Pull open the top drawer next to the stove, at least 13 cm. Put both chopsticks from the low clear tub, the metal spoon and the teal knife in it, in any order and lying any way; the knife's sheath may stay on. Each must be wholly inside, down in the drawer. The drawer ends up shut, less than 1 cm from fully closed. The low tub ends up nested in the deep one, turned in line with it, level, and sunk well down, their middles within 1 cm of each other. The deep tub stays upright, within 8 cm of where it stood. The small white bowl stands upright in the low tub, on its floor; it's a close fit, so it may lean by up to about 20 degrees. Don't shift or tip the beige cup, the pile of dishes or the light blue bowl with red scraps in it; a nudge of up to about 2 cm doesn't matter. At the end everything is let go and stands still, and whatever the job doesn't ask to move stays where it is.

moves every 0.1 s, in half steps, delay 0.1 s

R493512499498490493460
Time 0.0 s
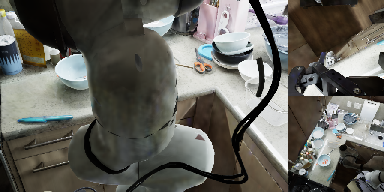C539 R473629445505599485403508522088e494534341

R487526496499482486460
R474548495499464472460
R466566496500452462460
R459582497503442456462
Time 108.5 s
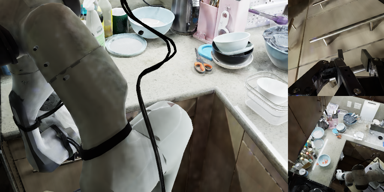C539 R428725451488593535401487498036e448571392

hold
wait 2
R505482486494500500500
R509468470486500501500
R515448454479500499500
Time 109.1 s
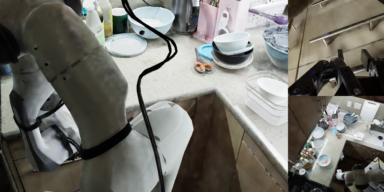C539 R428725451487593535401487499036e451569393

R520430440472500498500
R523410434467498494500
R524400427464498491500
R527394424463498487500
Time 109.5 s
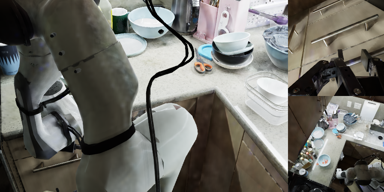C539 R428715449487596524401486503036e462559392

R528392423464496483500
R530394430467496480500
R529398437470496480500
R526418442474496481500
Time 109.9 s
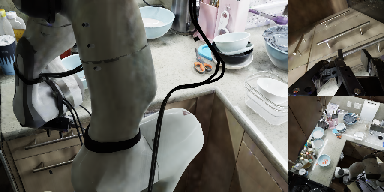C539 R429699445493599510400492505036e476547385

R521436448478496482500
R517466456483496486500
R514488458488498489500
R514504461490498490500
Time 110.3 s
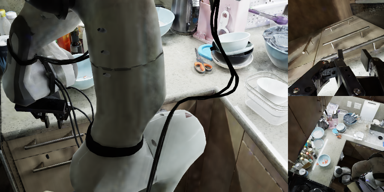C539 R430690443497600504400496504036e482542378

R516510463491498492500
R514512464491498492500
R513510466491498492500
R510508471494500495500
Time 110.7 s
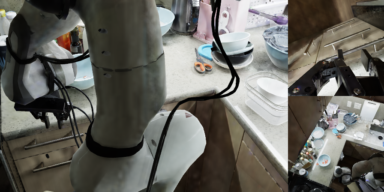C539 R431690441498600502400498504036e482541377

R506506479
R505502486
R503500491
R501498496
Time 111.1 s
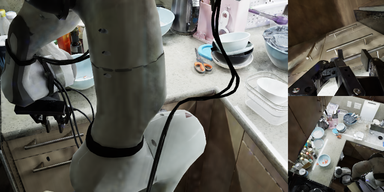C539 R432692438500600500400500503036e482541377

R499496499
R499496501
hold
hold
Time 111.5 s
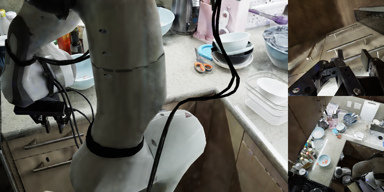C539 R432691438500600500400500504036e482541377

hold
hold
hold
hold
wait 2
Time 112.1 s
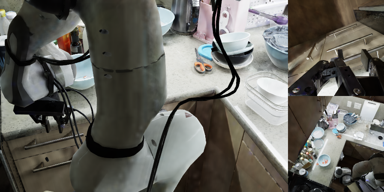C539 R432691438500600501400500504036e482541376

hold
hold
hold
hold
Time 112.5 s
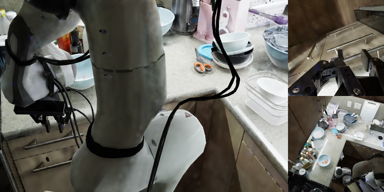C539 R432691438500600501400500504036e482541376

hold
hold
hold
hold
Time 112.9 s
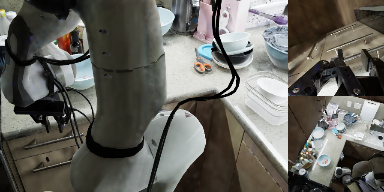C539 R432691438500600501400500504036e482541376

done
